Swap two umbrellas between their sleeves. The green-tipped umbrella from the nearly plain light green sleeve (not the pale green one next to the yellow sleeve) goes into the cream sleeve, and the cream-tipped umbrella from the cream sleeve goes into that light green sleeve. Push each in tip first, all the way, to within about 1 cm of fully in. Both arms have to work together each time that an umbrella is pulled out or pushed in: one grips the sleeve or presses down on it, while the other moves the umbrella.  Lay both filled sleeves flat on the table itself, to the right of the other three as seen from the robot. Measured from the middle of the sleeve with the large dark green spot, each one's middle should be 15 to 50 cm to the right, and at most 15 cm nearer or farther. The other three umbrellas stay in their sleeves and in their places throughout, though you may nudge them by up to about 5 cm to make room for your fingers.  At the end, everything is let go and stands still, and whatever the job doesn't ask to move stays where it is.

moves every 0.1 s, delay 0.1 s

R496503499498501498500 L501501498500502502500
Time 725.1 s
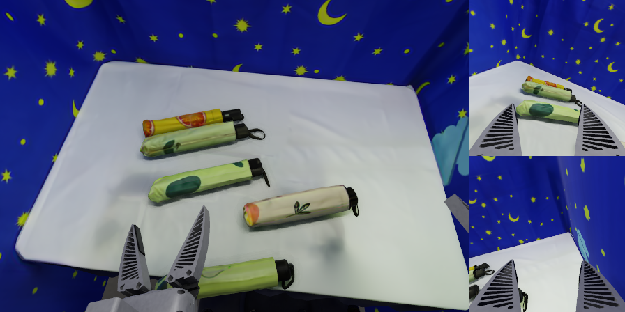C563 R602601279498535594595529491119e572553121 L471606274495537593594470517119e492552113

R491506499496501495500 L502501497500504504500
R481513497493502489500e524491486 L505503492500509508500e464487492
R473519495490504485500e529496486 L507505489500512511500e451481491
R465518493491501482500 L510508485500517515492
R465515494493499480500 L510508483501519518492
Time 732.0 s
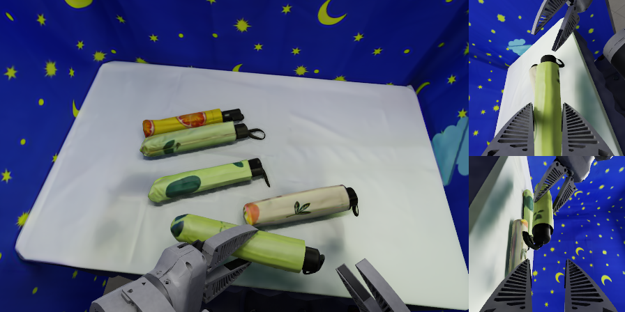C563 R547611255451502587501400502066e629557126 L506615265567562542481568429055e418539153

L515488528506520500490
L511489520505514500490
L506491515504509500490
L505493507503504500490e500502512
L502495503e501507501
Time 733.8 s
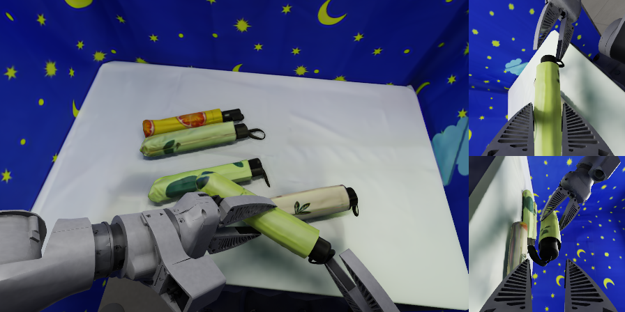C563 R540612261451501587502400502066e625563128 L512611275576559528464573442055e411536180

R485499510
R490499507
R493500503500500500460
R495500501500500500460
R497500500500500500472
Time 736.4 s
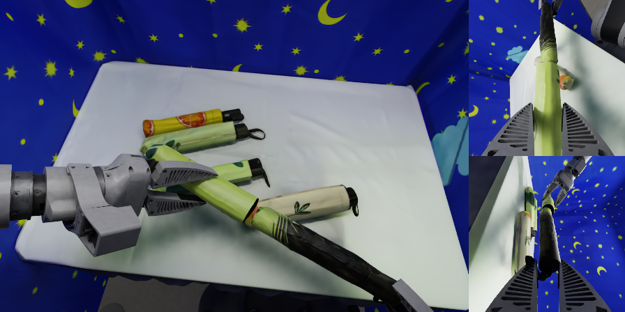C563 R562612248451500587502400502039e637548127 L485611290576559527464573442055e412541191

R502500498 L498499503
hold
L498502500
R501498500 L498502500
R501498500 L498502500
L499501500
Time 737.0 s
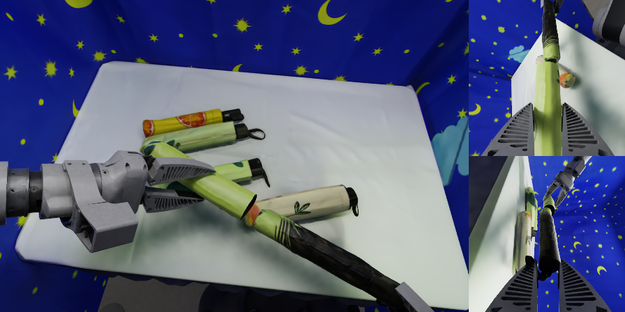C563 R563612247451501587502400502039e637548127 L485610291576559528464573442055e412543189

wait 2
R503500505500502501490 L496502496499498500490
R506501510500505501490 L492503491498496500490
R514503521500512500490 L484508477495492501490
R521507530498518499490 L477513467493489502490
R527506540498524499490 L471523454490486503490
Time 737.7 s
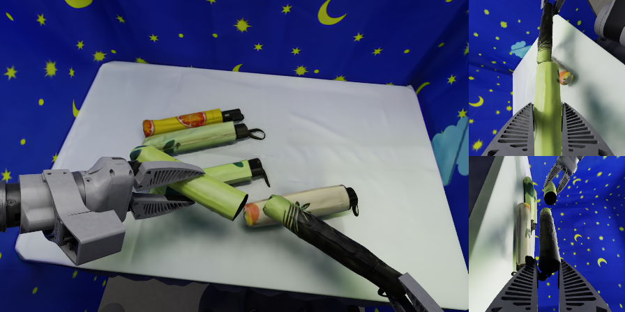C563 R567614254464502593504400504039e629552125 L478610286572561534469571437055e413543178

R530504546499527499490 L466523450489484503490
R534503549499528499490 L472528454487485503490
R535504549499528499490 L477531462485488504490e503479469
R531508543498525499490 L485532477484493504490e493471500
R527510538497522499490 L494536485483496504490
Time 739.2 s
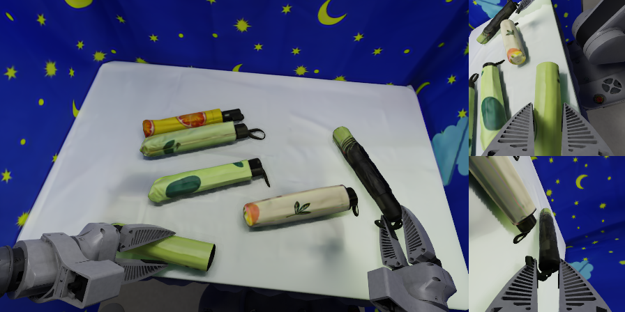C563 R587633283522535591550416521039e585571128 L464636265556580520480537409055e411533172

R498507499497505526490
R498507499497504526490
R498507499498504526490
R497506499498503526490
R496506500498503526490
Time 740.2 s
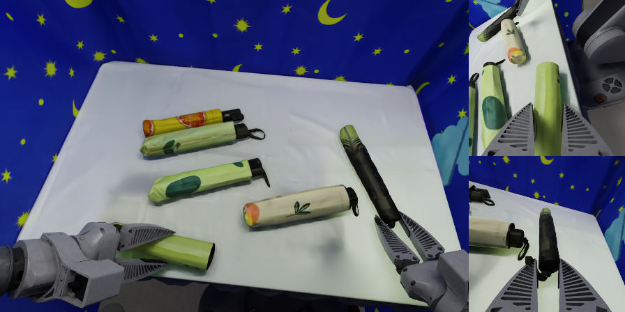C563 R586639283495552585597483516039e580569128 L464636265556580521480537409055e411533172

R497501500500500505490e506502500
R497501500e507502499
R498501500
R498501500
R498501500
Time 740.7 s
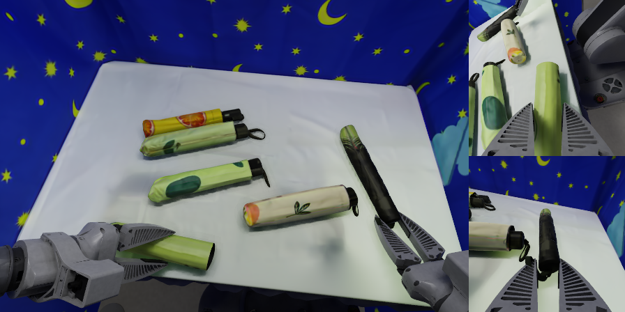C563 R585639283492551585598489516039e580570128 L464636265556580521480537409055e411533172

R498501500
R498501500
R498501500
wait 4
R499500499500500500526 L500500500500500500526
R499500499500500500526 L500499500500500500526
R500495497500500500521 L497495499502500499522
R500490495 L495491498504500499500
R500480490e508487487 L489484494509500498500
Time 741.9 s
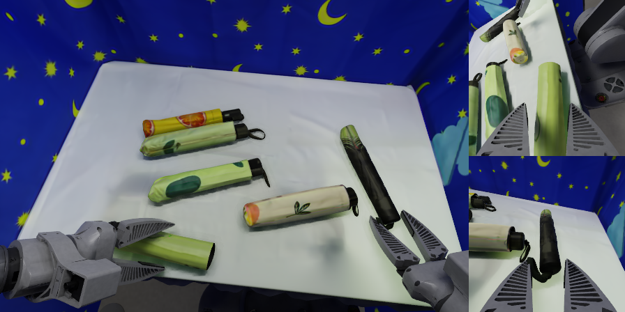C563 R585638282492551586598489516063e581568127 L463634266556580523481539410079e412533169

R500473486500500499500e509480483 L485477491513500496500
R499468483502498494500 L486472489515500495500e510506459
R497468482503496491500 L487470491517499495500e513506460
R492472483507494485500 L505478494513497496500
R489476485510492481500 L522484498509495496500
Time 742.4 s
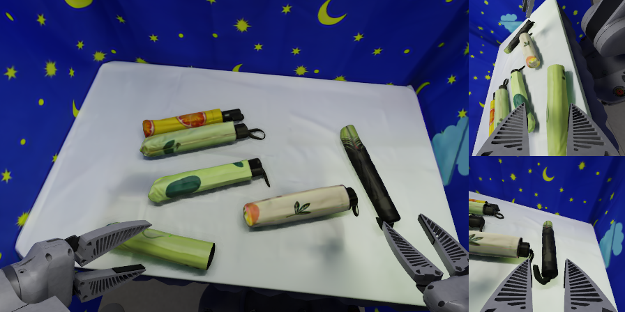C563 R584622276493546588595477519063e587557119 L458621264559568544485563424080e417537152

R485484485509491482500 L544490505505494496500
R486487487508491483500 L556496510502492497500
R490491491506494487500 L564499511501492498500
R492494494504496492500 L566498512500492498500
R497497497502498496500 L567498513500492497500
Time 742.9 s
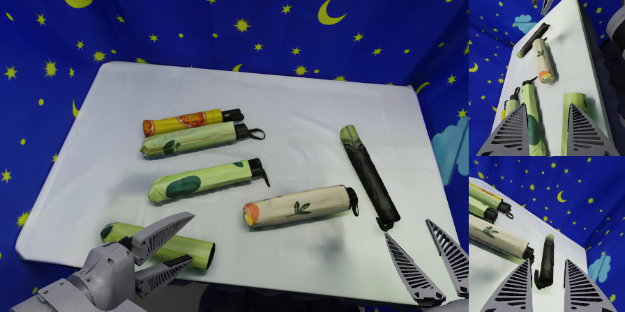C563 R579616271493536593584452525063e595549114 L481619268556563553495567426080e423544143

R499498499 L565496514501491497500
L565495515501491498500
R501498500 L565494516501492498500
L555493516502493498500
L546492516502494499500e506543546
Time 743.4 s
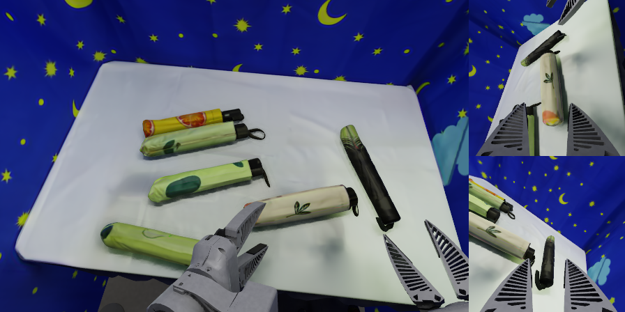C563 R578616270492536593583451526063e596548114 L515621274550562560509565425080e424557152

L532493514502496499500
L520491513502497499500
L509495506
L503496503
L502499499
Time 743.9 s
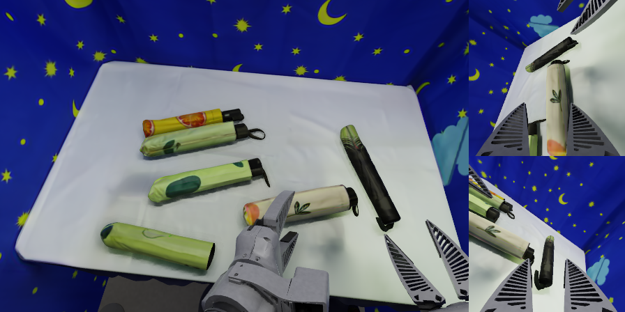C563 R578615270492536593583450526063e596548114 L526619279547560565515567427080e427570166

L502500498
L502500498
L502500498
L502500498
L501500498
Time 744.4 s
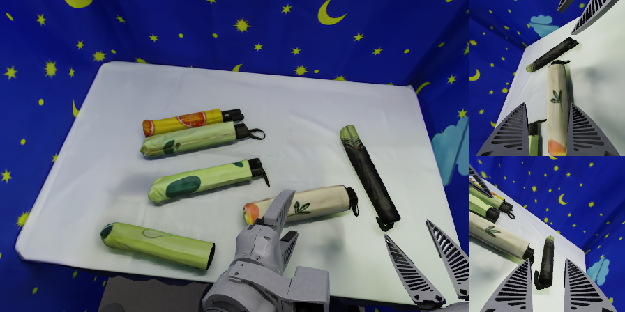C563 R578615270492536593583450526063e596548114 L527619279547560565515567427080e427570166

hold
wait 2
L502503502498500500500
L504506503496500500500
L507511508493500499500
L509515512490499498500
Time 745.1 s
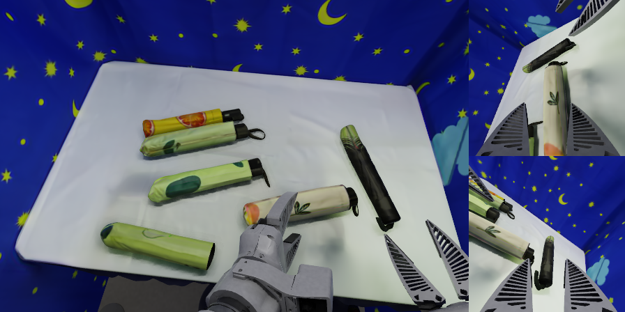C563 R578615270492536593583450526063e596548114 L529622279548564560514562423080e429574172

L511516515487499497500
L512515517487499497500
L512515518488499498500
L512515517489499498500
L511513516493499498500
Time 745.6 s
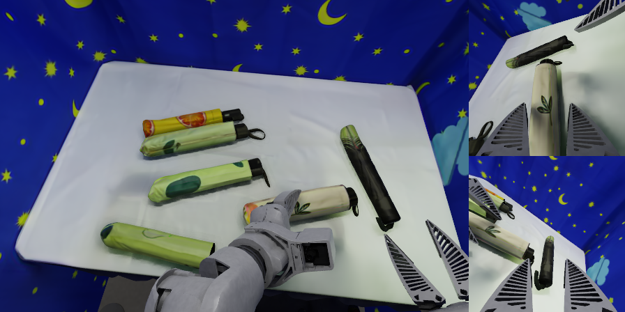C563 R578615270492536593583450526063e596548114 L534632283551573545517543411080e434582188

L510512514496500499500
L507509508e500498516
L505505505e496495511
L499503505
L499502503
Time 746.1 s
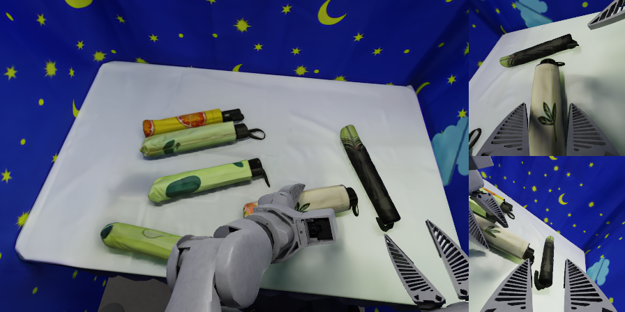C563 R578615270492536593583450526063e596548114 L538636287552575541518537409080e437584197

L499501502
hold
hold
hold
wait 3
R498499498502499498500 L501501500500500500460
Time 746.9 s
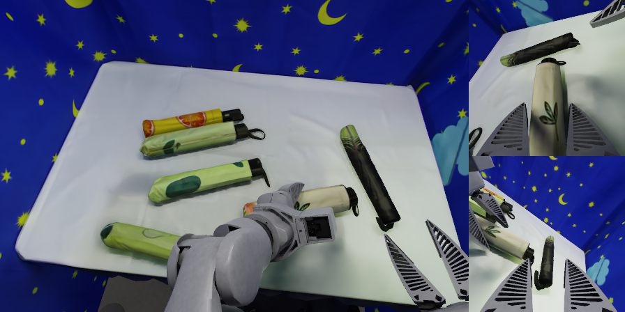C563 R578615270492535593583450526063e596547114 L538636288552575541518537409080e436584197

R497497497503498496500 L501501500500500500460
R492495494504496491500 L500500501501500500473
R490491493506494488500 L500500500500500500478
R487489490508492484500 L500495500503500500478
R484488488510491480500 L500490500505500501478
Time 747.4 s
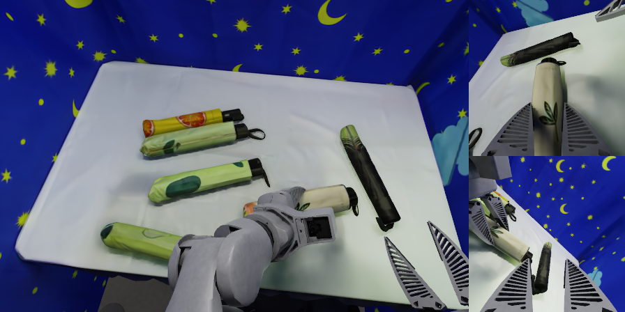C563 R575611269491528596572436525063e599546113 L538636288552575542518538409056e436583197

R482487487510490479500 L500477501512500502490e490492494
R483487487510490479500 L501468501517500502490e488491491
R484487487511490479500 L498463499519503502490
R484488487511490479500 L497461497519506502490
R485488488510490479500 L496464495517512501490
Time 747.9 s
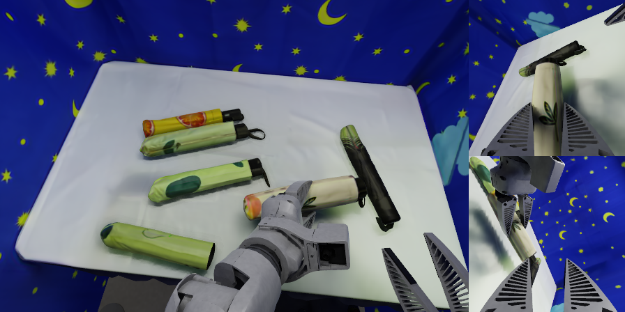C563 R567602263481512598539410518063e606543112 L537623289550564558515559421056e430578191

R488487489510491479500 L495470493514518500490
R490489490509493482500 L495478488511523499490
R492492491507494485500 L494485486509526498490
R496495494505496489500 L492486486508527498490
R499497497503498493500 L490483489508527498490
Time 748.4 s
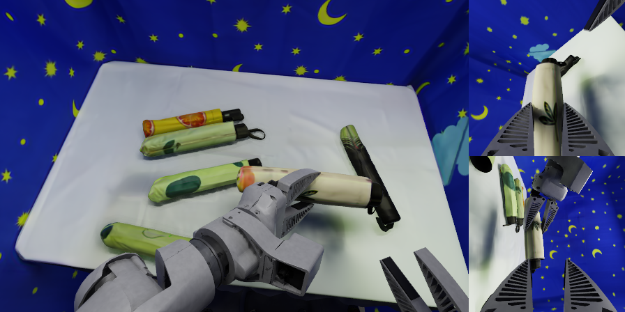C563 R559595257469503595508400505063e610540113 L534607288571550550492576436056e417558182

R501499499502499496500 L490480492509527498490
R503500500 L488477496510526498490
R503501501 L489477498510523498490
R503502501 L489477501509520498490
R503502501 L492481503507513499490
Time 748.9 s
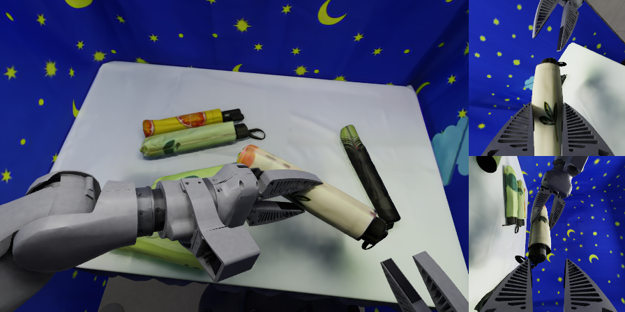C563 R559594256467502595503400503063e611540113 L529599282590541517470585456056e414550195

R503501501 L494483506506508499490e503504516
R503501501 L498491501503504499490e503505508
L501494501
L501497500
L501497499
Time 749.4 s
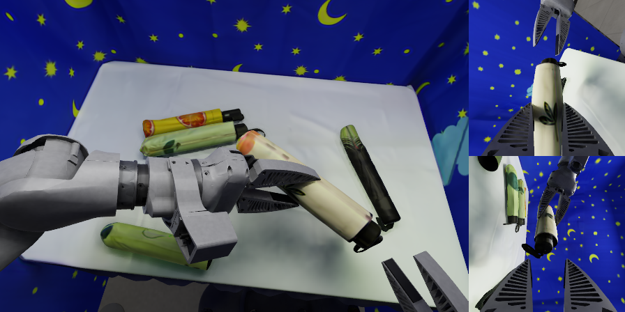C563 R559595257468502595503400503063e611540113 L527596283591540514467587463056e415551201

L501497499
L501498499
L501498499
L501498499
hold
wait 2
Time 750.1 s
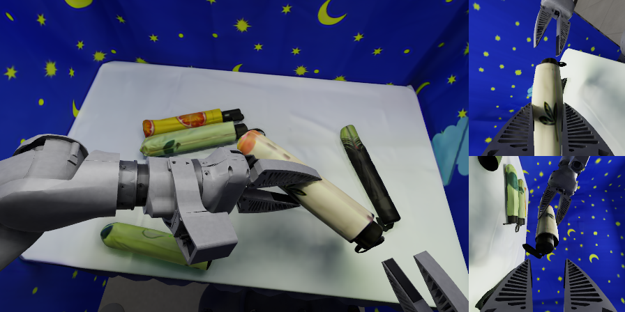C563 R559595257468502595503400503063e611541113 L528595283591540513467587463055e415551201

hold
R497500504
R494501508
R487501514
R482502519
R482500519
R484499517
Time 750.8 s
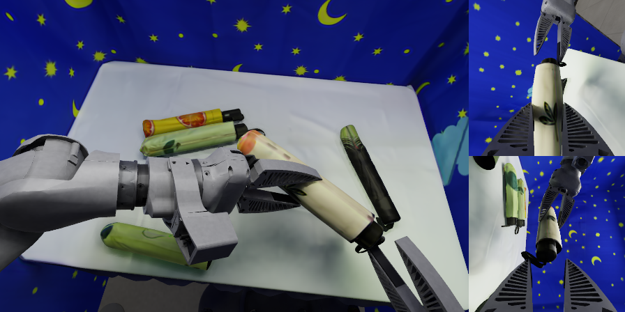C563 R553596263468502595502400503063e608547114 L528595283591540513467587463055e415551201

R488499512
R492499508
R495500504500499500460
R496500502500499500460
R496500500499499501477
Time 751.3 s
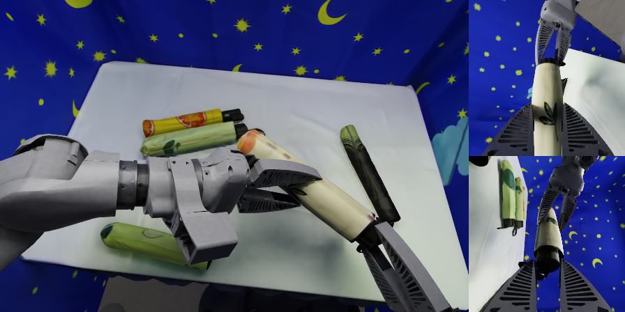C563 R551596267468502595502400502044e605552116 L528595283591540514468587463055e415551201

R497500499499499501479
R497500499500499500479
R498500499500500500479
R498500499
hold
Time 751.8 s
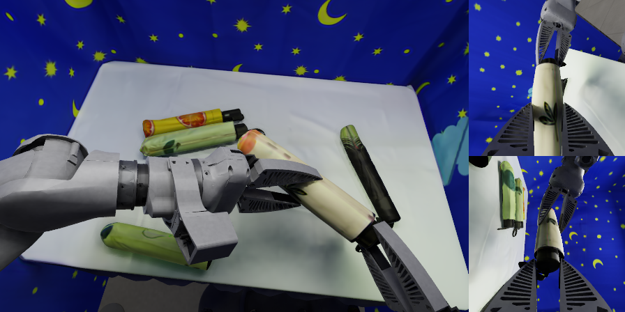C563 R550596267468502595503400503043e605552116 L528595283591539514468587463055e415551201

hold
hold
R502500497 L498501502
R506500494 L496501503
R514500488 L492501508
R520501483 L489500511
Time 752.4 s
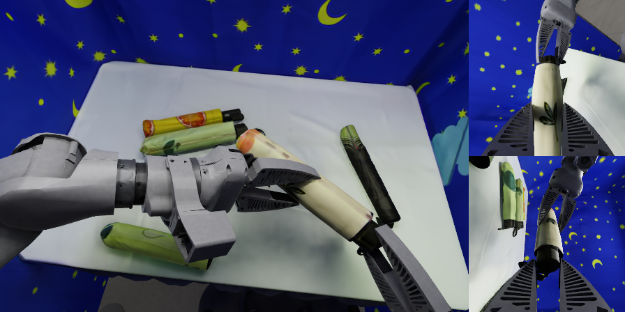C563 R551596265467502595502400503043e606550115 L527595284591539513468587463055e415551202

R525500477 L485500514
R529500473 L483500516
R530501471 L482500518
R530501470 L482499518
R531502470 L482499518
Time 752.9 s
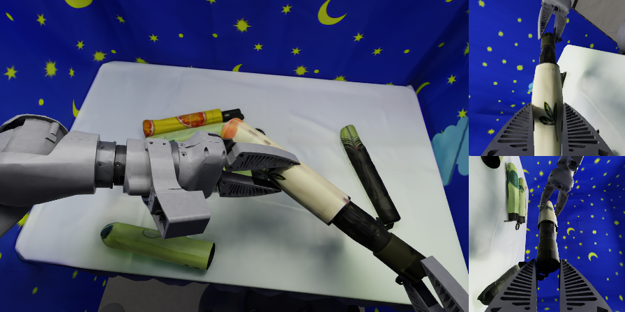C563 R567595253468501595502400502043e615536113 L518595291591539513468587463055e416550207

R530502470 L482500518
R525502474499500501490 L484499516
R522501477 L486499514
R516501484 L490500510
R511501489 L493500507
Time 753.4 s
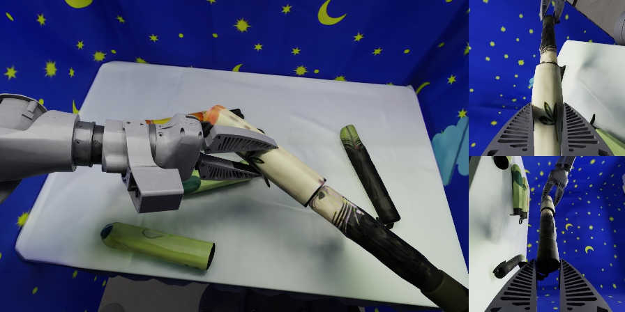C563 R579596241467502595503400503043e621525113 L511595298591539514468587463055e417550213

R506499496 L497500503
R503499499
R502498501 L500502500
R502498501 L500502500
R502498501 L499503500
R502498501
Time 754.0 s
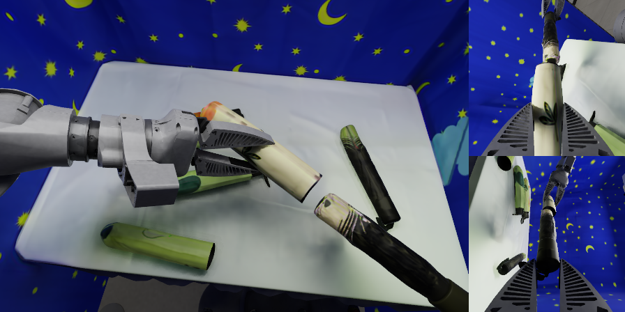C563 R580596240467502595503400503043e622523113 L510595299591539514468587463055e418550214

R502498500
hold
hold
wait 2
L500503498499497501490
L499505496498495501490
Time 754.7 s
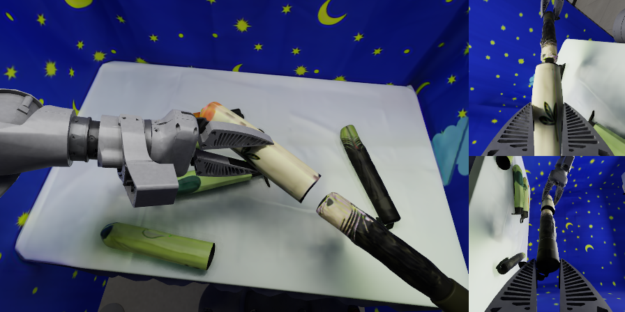C563 R580596240468502595503400503043e622523113 L510595299591540515468587463055e417549210

L497514491494488502490
L495521488492482503490
L495534478488478504490
L495542472485475504490e494499427
L496546470484472505490e502516420
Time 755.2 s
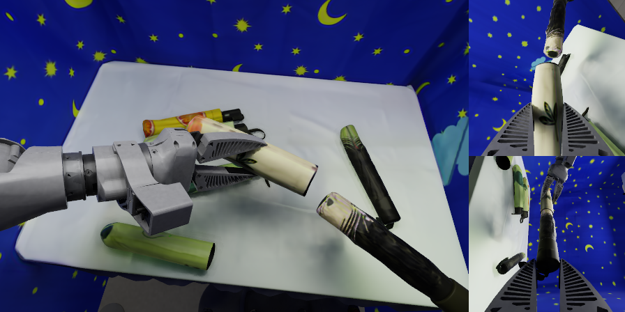C563 R580596240468502595503400503043e622523113 L508599297581545537478582448055e413543190

L494546467483469504490e508520419
L494543469483473503490
L495538476483478502490
L496536487481485502490
L497538491479490502490
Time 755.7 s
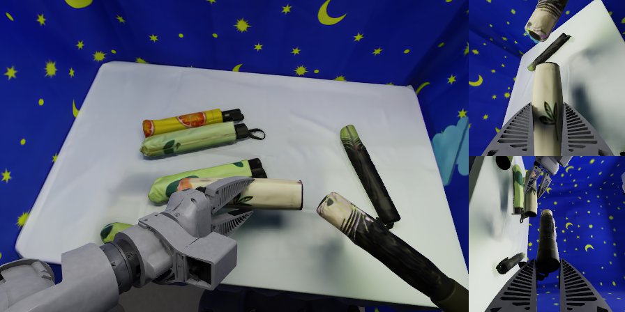C563 R580596240468502595503400503043e622523113 L506620284560563550502561421055e415548169

L496527500485495502490
L497517504491499502490
L497515504492500501490
L497514504492500501490
L496513505493499501490
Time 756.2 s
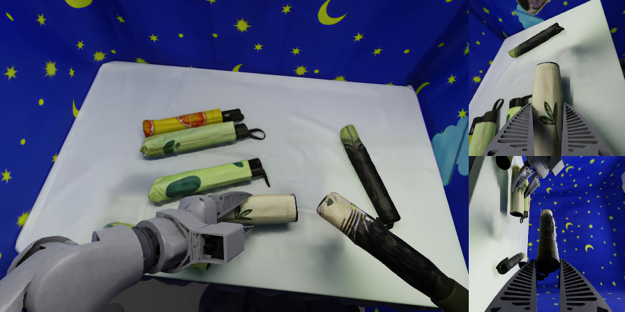C563 R580596240468502595503400503043e622523113 L506631283558573536505542409055e413547180

L496513506495499501490
L496509505
L497504504e502507500
L499502501e502507497
L499500502
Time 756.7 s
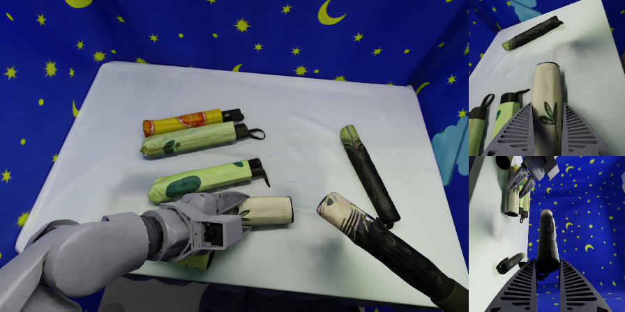C563 R580596240468502595503400503043e622523113 L505635284558575533505537407055e413548185

L498500502
L498500501
hold
hold
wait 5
L500500500500500500526
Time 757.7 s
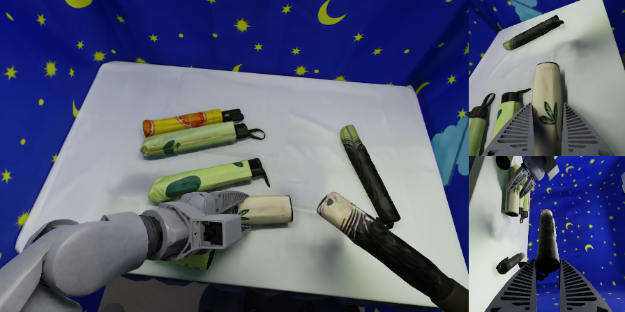C563 R580596240468502595503400503043e622523113 L505635284557575533505538407055e414549184

L500499500500500500526
L497495498500500500521
L494492496
L489485490
L484478486
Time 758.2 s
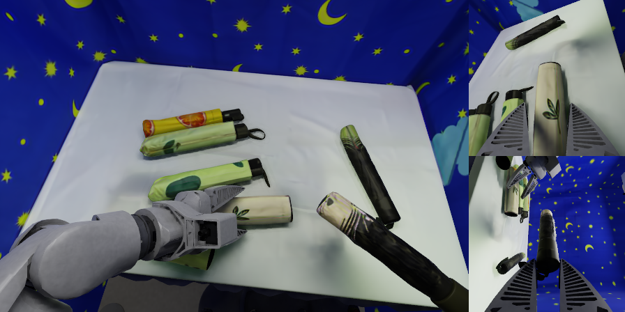C563 R580596240468502595503400503043e622523113 L501630284556575535505539408079e413547180

L479476480499501500500
L475475477499501501500
L467482473499501507500
L460488471499501513500
L453498469500502519500e500472472
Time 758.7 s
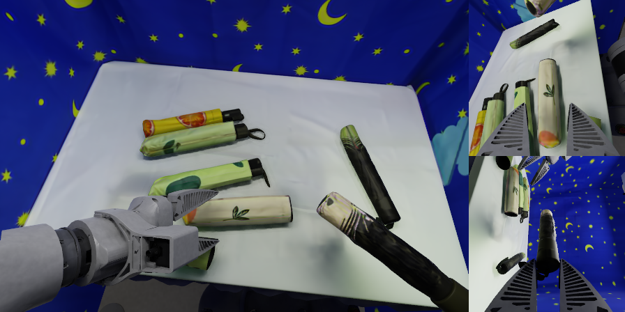C563 R580596240468502595503400503043e622523113 L486619276550579535501540408079e414543166

L448505468500502523500e500466474
L453511465498503523500
L458509469499502520500
L471506479500501514500e501474486
L483505485499501508500e499472494
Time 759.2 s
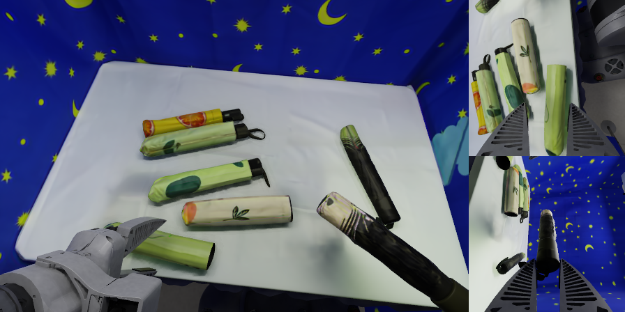C563 R580596240468502595503400503043e622523113 L460619262517592535483538409079e415531154

L494506490499501504500
L499503496
hold
L501499502
L501499502
